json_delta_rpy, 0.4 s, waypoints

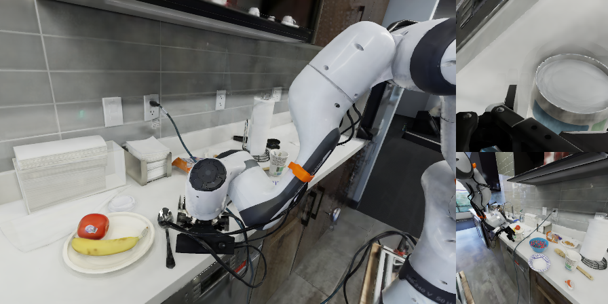R 543 206 22, 32 -38 -87, 77 64 0, 88. Camera 189 635 535, 52 -75 -40, -79 -60 11

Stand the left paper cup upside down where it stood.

{"arm": {"position": {"x": 1.0, "y": -0.6, "z": 0.0}, "rotation": {"roll": -0.1, "pitch": -0.1, "yaw": -0.1}, "grip": 0.75}}
